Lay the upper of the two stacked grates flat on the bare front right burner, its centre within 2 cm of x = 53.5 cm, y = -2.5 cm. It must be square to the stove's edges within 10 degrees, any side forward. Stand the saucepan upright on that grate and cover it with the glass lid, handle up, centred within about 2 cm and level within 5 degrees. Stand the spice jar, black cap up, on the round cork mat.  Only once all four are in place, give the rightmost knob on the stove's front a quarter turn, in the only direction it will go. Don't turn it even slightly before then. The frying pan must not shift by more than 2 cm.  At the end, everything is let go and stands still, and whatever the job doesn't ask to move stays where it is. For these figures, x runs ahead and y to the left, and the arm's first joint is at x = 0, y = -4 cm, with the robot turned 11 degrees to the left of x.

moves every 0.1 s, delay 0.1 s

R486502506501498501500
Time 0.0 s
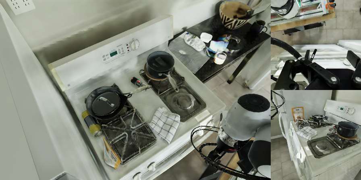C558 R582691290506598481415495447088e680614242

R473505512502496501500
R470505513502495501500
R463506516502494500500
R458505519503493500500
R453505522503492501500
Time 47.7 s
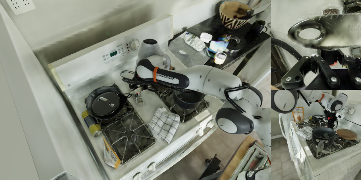C558 R501736397481596479406476476041e598655328

R500499501500500500460
R501499499
R501499499
R501499499
R501499499
R502499498
R502499498
R502499498
R502499498
R502499498
R502499498
R502499498
R502499498
R502499498
R502499499
R501499499
R501499499
R501499499
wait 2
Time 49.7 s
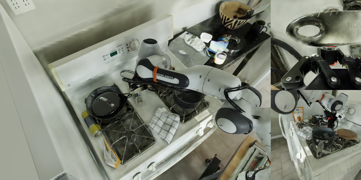C558 R500736397481596479406476476041e598655328

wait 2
R501491505500508500490
R502483511500516499490
R506480519500523499490
R509481526501527498490
R512485531501528498490
R512490533501529498490
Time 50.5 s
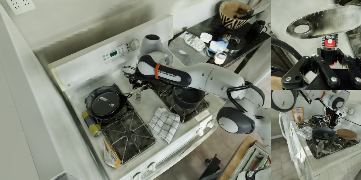C558 R503729403480596483402479500041e599653328

R512492534501529498490
R511492534501529499490
R511489531501529499490
R512485529501529499490
R516480522500529498490
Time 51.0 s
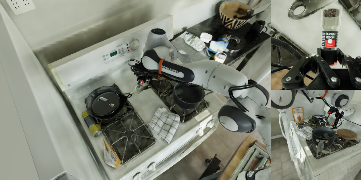C558 R510726413480598490408485535041e601651328

R520477517500529498490
R528479514499527498490
R536482511498526497490
R531488508498520498490
R533494510497517498490
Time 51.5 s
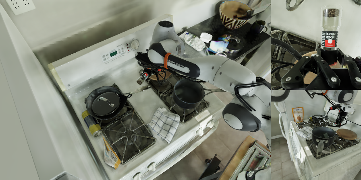C558 R521718419483598495424490564041e605646327

R535499513497516498490
R535502514497515498490
R538503516496515498490
R539502517496515499490
R535501516496513499490
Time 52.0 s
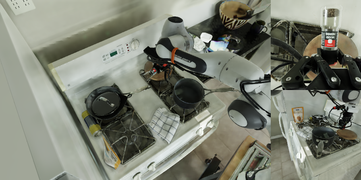C558 R535718426486599495437495578041e609642328

R533501514496512499490
R528502512496511499490
R522503510497509500490
R516503509498508500490
R510507506499505500490
